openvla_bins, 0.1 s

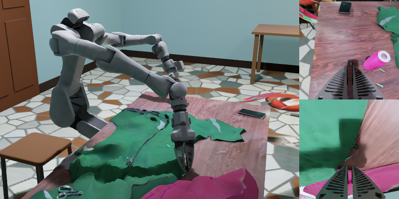R 152 287 1466, 8 95 -31, 99 -5 13, 11. L 216 -33 2283, 45 89 -4, -51 22 -83, 14. Camera 808, 0 -94 -34

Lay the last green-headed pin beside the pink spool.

128 128 128 128 128 128 23 126 117 129 126 130 120 34
